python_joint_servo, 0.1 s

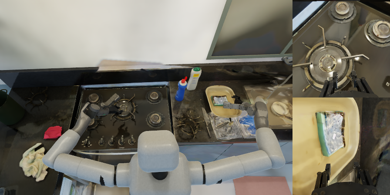R joints -62 101 40 -65 12 -19 25, 539 -574 112, 72 8 -69, 70 -1 72, 51. L joints -83 74 91 -100 -67 34 -29, 491 249 104, 46 -52 -72, -75 -66 0, 31. Camera -156 37 1229, 55 2 -83, -1 -100 -2
right.servo_j([-1.089, 1.771, 0.689, -1.141, 0.212, -0.332, 0.439])
right.gripper.move(0.051)
left.servo_j([-1.452, 1.298, 1.595, -1.739, -1.163, 0.598, -0.513])
left.gripper.move(0.031)

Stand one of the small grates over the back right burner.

right.servo_j([-1.017, 1.755, 0.717, -1.111, 0.204, -0.365, 0.523])
right.gripper.move(0.052)
left.servo_j([-1.465, 1.205, 1.583, -1.836, -1.211, 0.690, -0.416])
left.gripper.move(0.032)
